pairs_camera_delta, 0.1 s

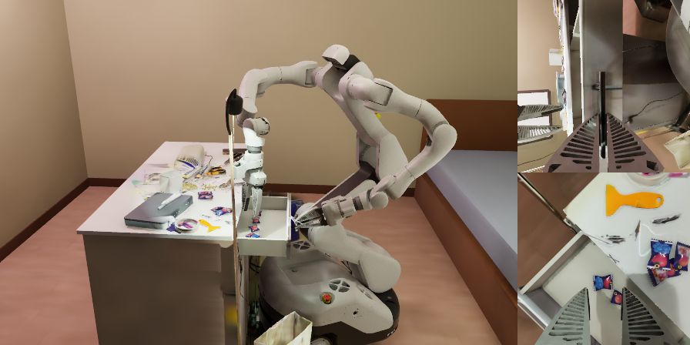R -32 149 1802, -6 95 30, -65 -26 71, 56. L 162 206 1868, -93 33 19, 37 88 29, 9. Camera 896, 0 -94 -34

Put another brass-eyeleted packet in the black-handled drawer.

R: position x=-36 y=-21 z=+2 rotation rx=-0.5 ry=+3.3 rz=+2.6 grip=-6 | L: position x=+0 y=+0 z=+0 rotation rx=+0.1 ry=+0.1 rz=+0.0 grip=-4
